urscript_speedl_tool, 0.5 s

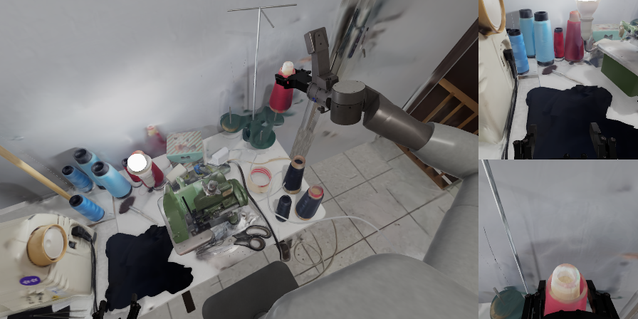R 147 480 606, -39 38 84, 91 0 42, 53. L -310 707 7, -19 26 95, 98 0 19, 70. Camera 815, 0 85 53, 100 0 0

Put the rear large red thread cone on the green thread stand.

speedl(in_tool([-0.028, 0.000, 0.040, 0.00, 0.00, 0.00]), a=5) # right
rq_move(125) # right
speedl(in_tool([0.000, 0.000, 0.000, 0.00, 0.00, 0.00]), a=5) # left
rq_move(0) # left
